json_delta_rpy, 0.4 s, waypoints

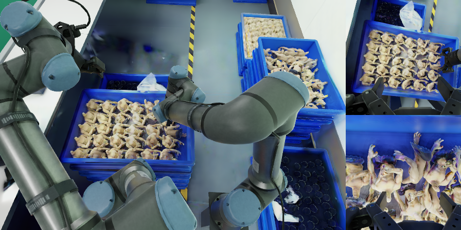R 436 36 626, -24 14 -96, -97 -4 23, 87. L 367 301 1031, 29 -7 -95, 18 -98 13, 87. Camera -92 -14 1600, 50 2 -87, 5 -100 0

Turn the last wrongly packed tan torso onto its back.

{"right": {"position": {"x": -12.4, "y": -24.7, "z": -4.5}, "rotation": {"roll": 1.4, "pitch": 0.6, "yaw": 2.6}, "grip": 1.00}, "left": {"position": {"x": 0.1, "y": 0.0, "z": 0.0}, "rotation": {"roll": -0.1, "pitch": 0.0, "yaw": 0.0}}}
